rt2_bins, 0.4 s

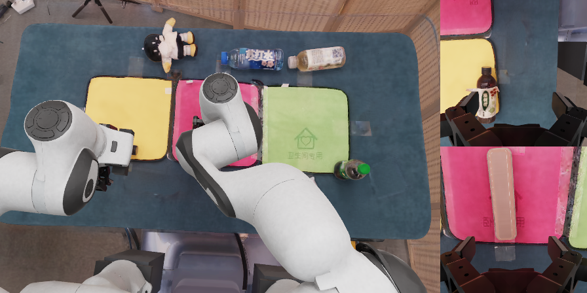R 470 6 164, 0 1 -100, 9 -100 -1, 85. L 326 248 305, -3 1 -100, -100 -1 3, 85. Camera 216 -25 1134, 21 2 -98, 11 -99 0

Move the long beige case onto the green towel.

0 132 135 122 128 129 128 0 128 128 128 128 128 128 0
